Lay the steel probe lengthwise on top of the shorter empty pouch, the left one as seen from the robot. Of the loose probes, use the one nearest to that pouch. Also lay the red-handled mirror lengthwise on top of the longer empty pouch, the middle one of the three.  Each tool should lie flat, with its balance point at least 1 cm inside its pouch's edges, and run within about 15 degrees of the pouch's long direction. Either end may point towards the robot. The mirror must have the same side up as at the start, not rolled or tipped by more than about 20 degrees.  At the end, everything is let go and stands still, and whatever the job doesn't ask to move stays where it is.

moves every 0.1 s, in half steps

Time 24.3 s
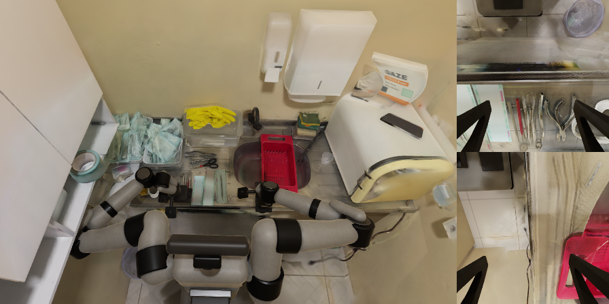C555 R542763364503600502504498600089e593675307 L449763364502600501400502503089e387707306

L505506509504500501495
L512514517509500501495
L518516522511500501492e507508508
L517518520511500501492e503498510
L512512525513498500492
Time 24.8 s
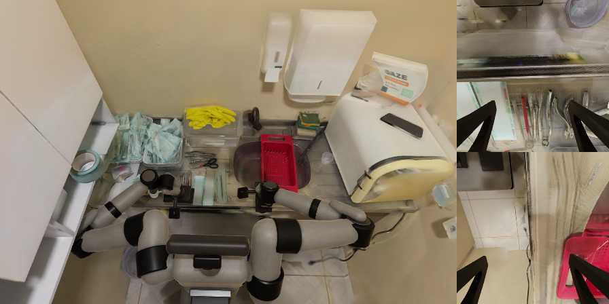C555 R542763364503600502504498600089e593675307 L452766369500600510400500504077e389709307

L511510528513496500492
L514510512506498498492
L514512512501496497492e502488514
L513514519499494498492e505484522
L505506534500492500492
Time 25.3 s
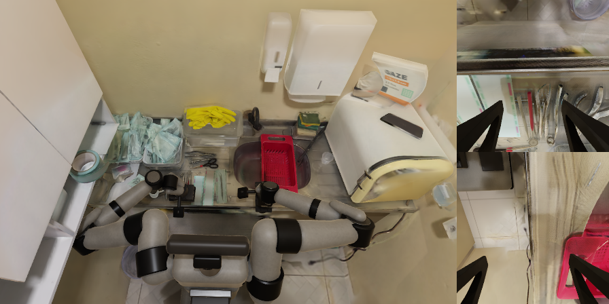C555 R542763364503600502504498600089e593675307 L455769373501599514400500503061e390709310

L505504536503492501492
L514512525500494500492
L514514523498494501492e512494523
L507512517498494501492e505480522
L504498524502496499492
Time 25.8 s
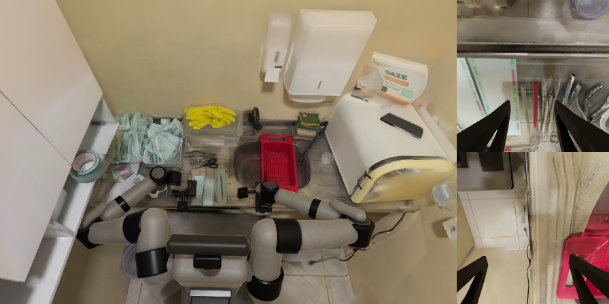C555 R542763364503600502504498600089e593675307 L457771378500599514400500499045e393710315

L502500525502494499492
L506508519500494500492
L507508515498496501492e507490517
L505508515498496501492e506484519
L502500520502496499492
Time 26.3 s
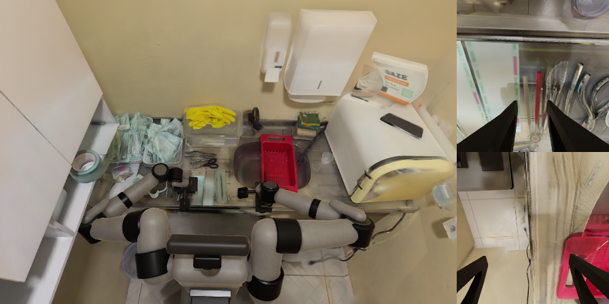C555 R542763364503600502504498600089e593675307 L458772382499599514400500497030e395709318

L504500518502496499492
L506504513500496500492
L504506511498496501492
L503506510498496501492e506490513
L502506508498496501492e504486511
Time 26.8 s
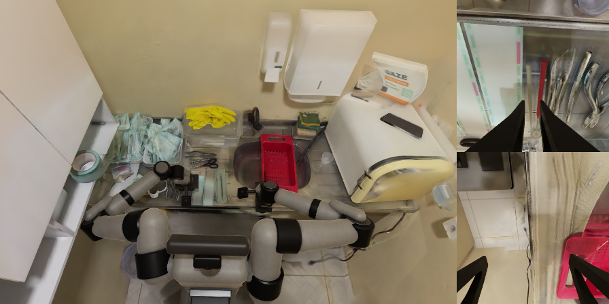C555 R542763364503600502504498600089e593675307 L459772385499599514400500495014e396708320

L502504512500496500495
L501504515
L503504510
L502506508
L501510504
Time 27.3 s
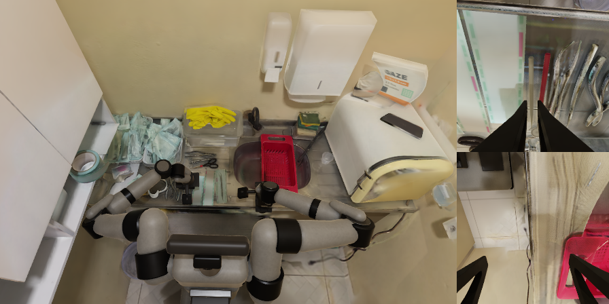C555 R542763364503600502504498600089e593675307 L459772387499599514400500494011e397708322

L501514502e502494506
L503514501e502492506
L499510504
L497504505
L501504502
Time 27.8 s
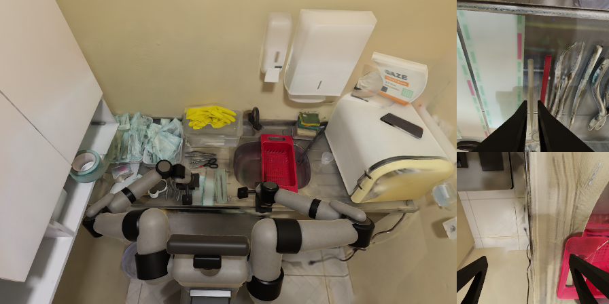C555 R542763364503600502504498600089e593675307 L460774388499599514400500494011e398707322

hold
hold
hold
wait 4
L502506499
L503512501
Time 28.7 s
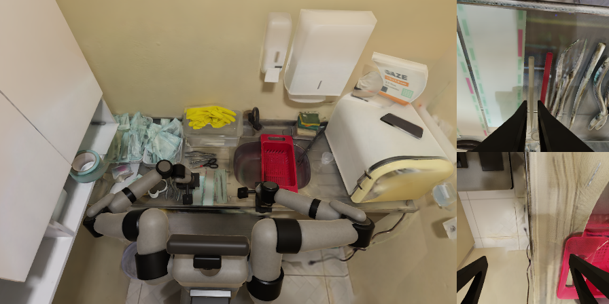C555 R542763364503600502504498600089e593675307 L460775389499599515400500493011e398708323

L504516501
L503514497
L503512495
L501512496
L501510496
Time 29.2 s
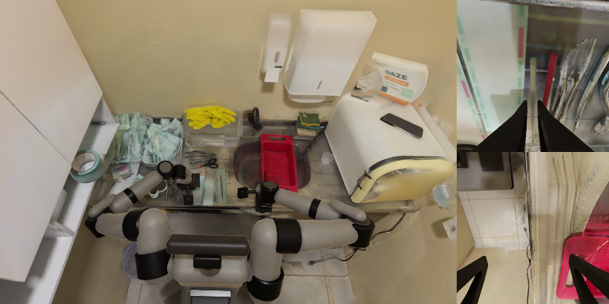C555 R542763364503600502504498600089e593675307 L460777389499599515400500493011e399709323

L501506496
L501504496
L501504496500502500495
L501504496500502500495
L501502496498502501495
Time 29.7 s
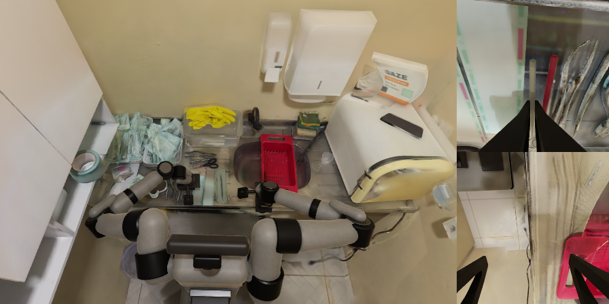C555 R542763364503600502504498600089e593675307 L460778389499599515400500493004e399709323

L501502496498502501495
L501502496
hold
L499502498500500500506
L501490497
L503478497
L506468498
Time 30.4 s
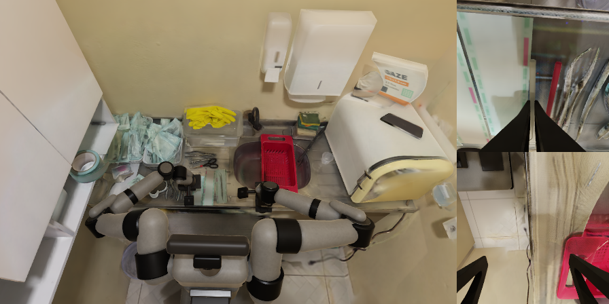C555 R542763364503600502504498600089e593675307 L461777387500599513400501494004e399709323

L497474505
L495484510
L494494506e499486503
L496494506e499488503
L494492508
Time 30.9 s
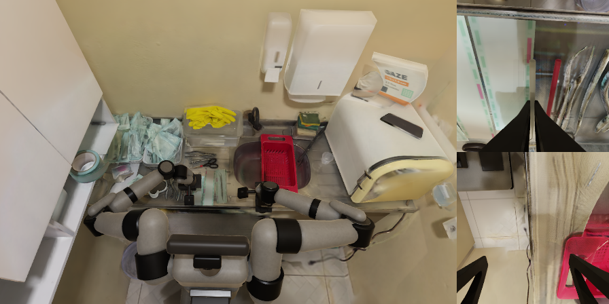C555 R542763364503600502504498600089e593675307 L462775387500599514400500495004e398707323

L494494508
L496498506
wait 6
L510498492500504500500
L519498487500506500500
L528498483500508500500
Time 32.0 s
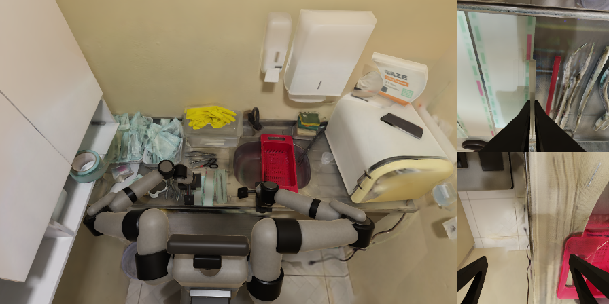C555 R542763364503600502504498600089e593675307 L462774387500599514400500495004e398707323

L526498483500508500500
L527502485500508500500
L527506485500508500500
L532508481500510500500
L525506488500508500500
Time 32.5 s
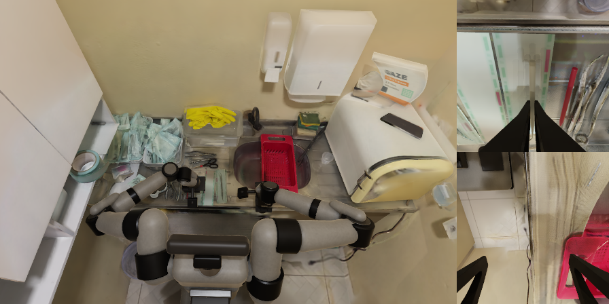C555 R542763364503600502504498600089e593675307 L467775384501599514400500500004e399708324

L517508493e504496507
L507512496e504496505
L504508499
L501504504
L503504501502502499514
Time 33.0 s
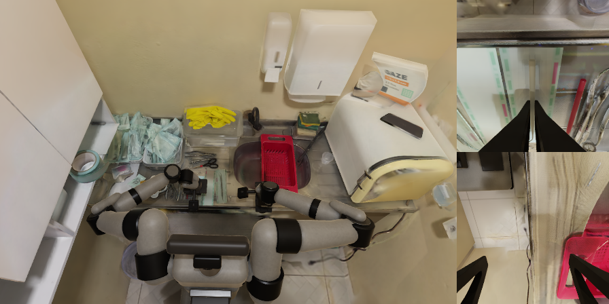C555 R542763364503600502504498600089e593675307 L468777382501599513400500502006e400708324

L503502501502502499507
hold
hold
L504498501
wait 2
L503488501
L501480502
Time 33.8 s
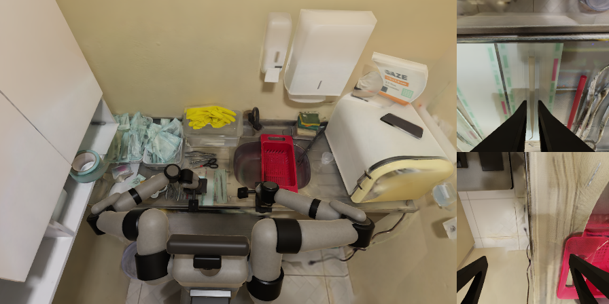C555 R542763364503600502504498600089e593675307 L469776383501599514400501502012e400708324

L489484506500498500500
L480488511
L474496511
L478498509
L478500509498496501500
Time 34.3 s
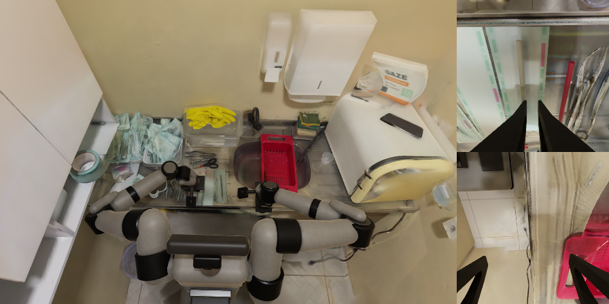C555 R542763364503600502504498600089e593675307 L466774386501599515400501502012e399706325

L483500506
L485500505
L485502505
L483500506
L483502506
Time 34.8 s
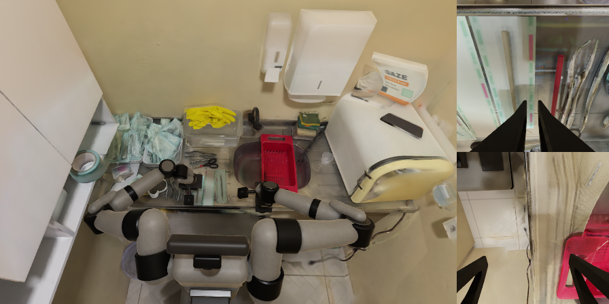C555 R542763364503600502504498600089e593675307 L463774387501599515400501501012e399705325

L485502505
L487502504498498501500
L487500504
L487500504
L489500504
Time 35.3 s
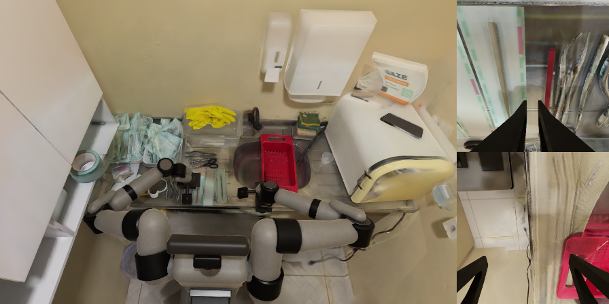C555 R542763364503600502504498600089e593675307 L461774389501599515400501500012e399705325

L487502504498498501500
L485500505
L490500501
L492500501
L490504501
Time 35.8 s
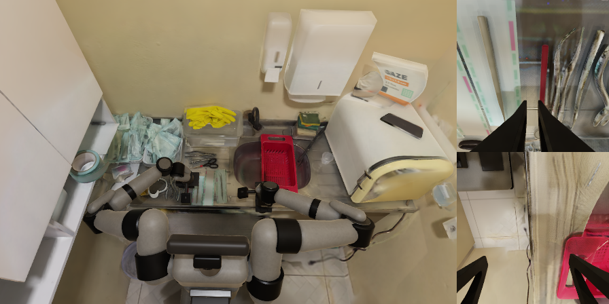C555 R542763364503600502504498600089e593675307 L459775390500599514400500500012e399705325

L487504504
L486504502
L492504501
L494502500
L493502498
L496502499
L496502499
L496502499
hold
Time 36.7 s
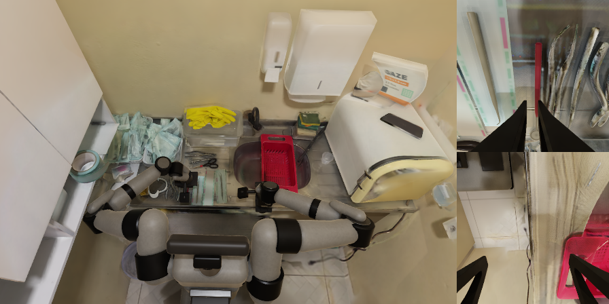C555 R542763364503600502504498600089e593675307 L458775390501599514400501500012e399705325

hold
hold
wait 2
L496502499
L491506499
L492512501
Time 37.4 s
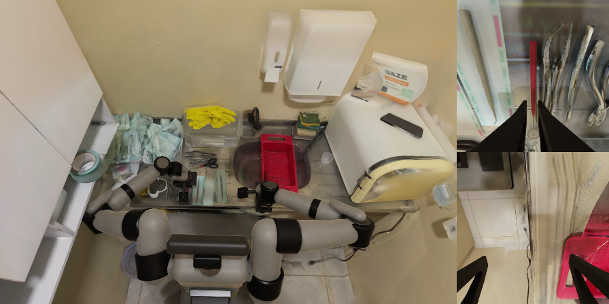C555 R542763364503600502504498600089e593675307 L456775391500599514400500500012e398704324

L496514499
L501516497
L506510498
L503510497
L504510494
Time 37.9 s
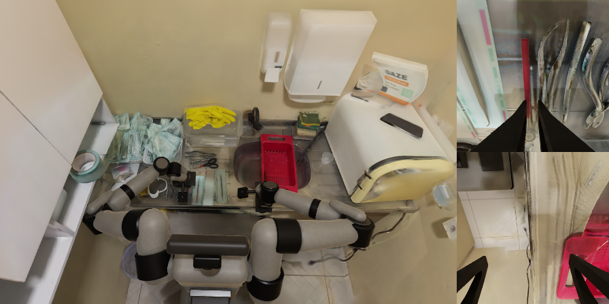C555 R542763364503600502504498600089e593675307 L455776392500599515400500499012e398705324

L504508494500500500495
L504508494500500500495
L504508494498500501495
L504508494
L504506494
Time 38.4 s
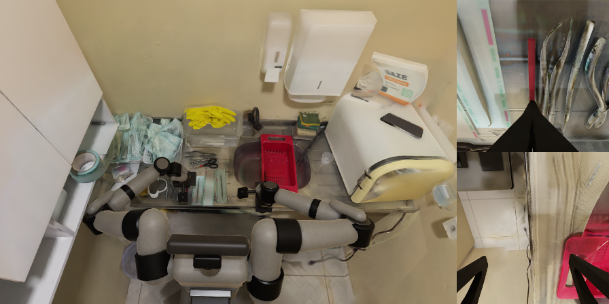C555 R542763364503600502504498600089e593675307 L456777392500599516400500500000e398705324

L503506495
L501506496
L501506496
L503494495
L504482494
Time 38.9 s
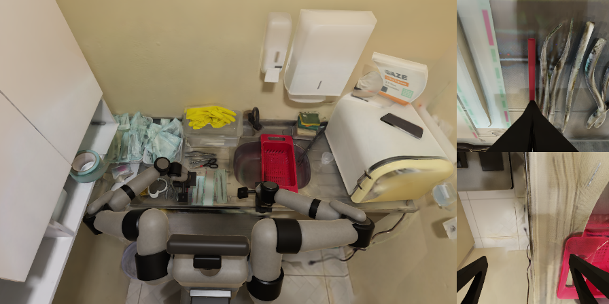C555 R542763364503600502504498600089e593675307 L456777391500599515400500499000e398705324

L506472494
L504472501
L500478506
L499484509
L501486508
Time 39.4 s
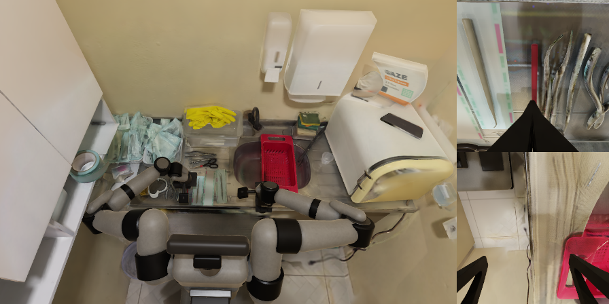C555 R542763364503600502504498600089e593675307 L457775389500599513400500499000e398704324

L501486508
L501490504
L501494502
L499496503
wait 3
L501502504502500499520
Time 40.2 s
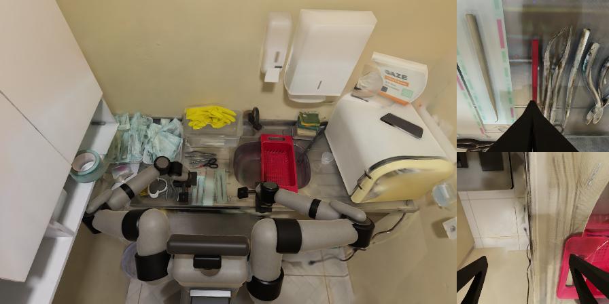C555 R542763364503600502504498600089e593675307 L457774390500599514400500499003e398703324

L504506505500500500520
L506508504499500498513
L506510504
L506510504
L506510504
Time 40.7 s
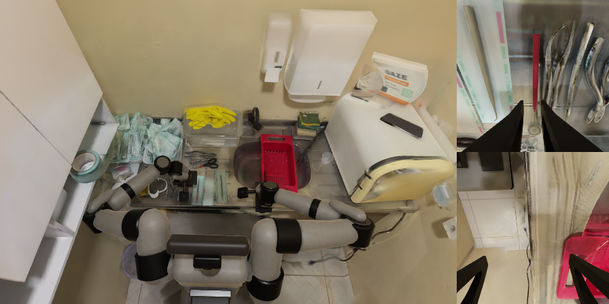C555 R542763364503600502504498600089e593675307 L457774391500599514400500499018e399704325

L503512503
L503514501
L504514501
L506514500
L506514500
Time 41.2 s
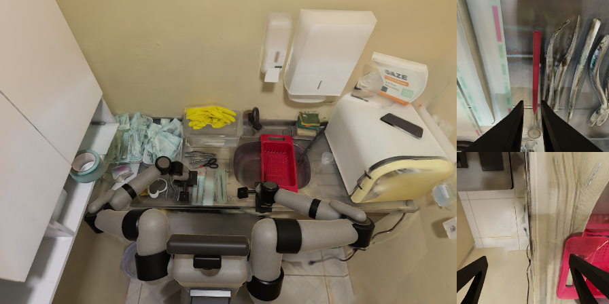C555 R542763364503600502504498600089e593675307 L457776392499599515400499498018e399705325

L504514499
L504510499
L506506498
L506506498
L506506498
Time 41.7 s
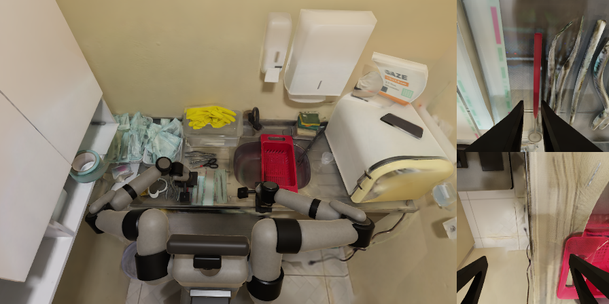C555 R542763364503600502504498600089e593675307 L457777392500599514400500499018e399706325

L503504497
hold
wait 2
L500502500500500500495
L500502500500500500495
L500502500500500500492
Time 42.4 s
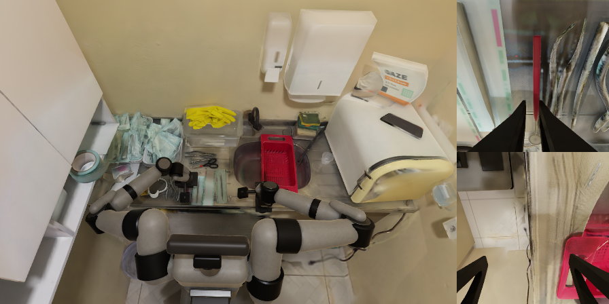C555 R542763364503600502504498600089e593675307 L457778392500599514400500499012e400706325

L500502500500500500495
L500502500500500500495
L500502500500500500495
L500500500500500500495
L500500500500500500495
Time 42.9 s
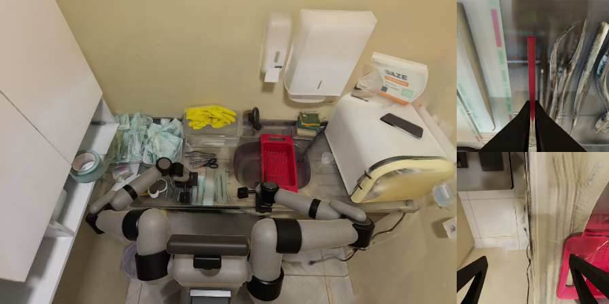C555 R542763364503600502504498600089e593675307 L457778392500599514400500499005e400706325

L500500500500500500495
L500500500500500500495
L500500500500500500506
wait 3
L504488499
L506478498
L506470498
L515474501501500497500
L521486501501498496500
L528492497500500494500
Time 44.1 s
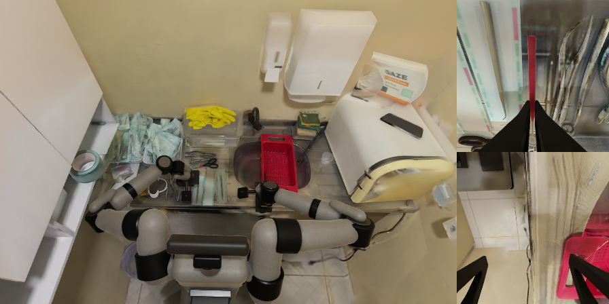C555 R542763364503600502504498600089e593675307 L460774392502599514400503499005e400705326

L534492495500500494500
L539492496501502491500
L528492497500500494500
L527494498500500494500
L531496498499500492500
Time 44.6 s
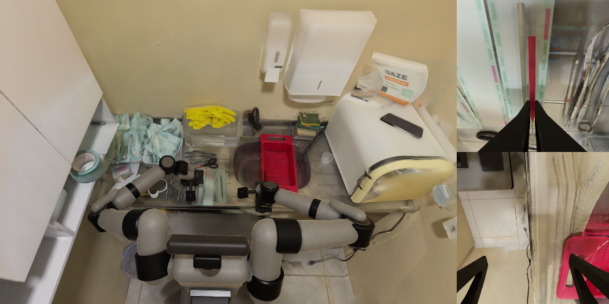C555 R542763364503600502504498600089e593675307 L467773392507599515400507500005e401707327

L537498496501500489500
L537496496501500489500
L537496496499502492500
L529494499500500494500
L529500499501500491500
